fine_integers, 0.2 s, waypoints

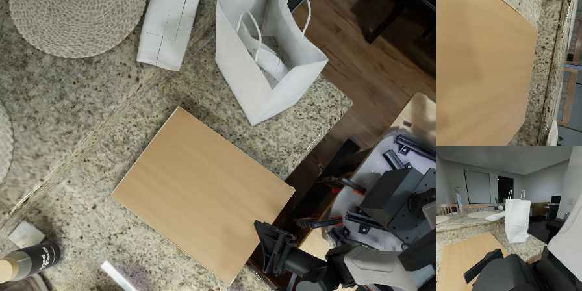R 285 295 124, 88 24 -41, 39 15 91, 70. Camera 422 309 1066, 8 -11 -99, -78 -63 0
28451,29474,12362,12961,17670,11043,7006

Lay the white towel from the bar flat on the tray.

32591,27434,14344,13013,16871,11013,6954
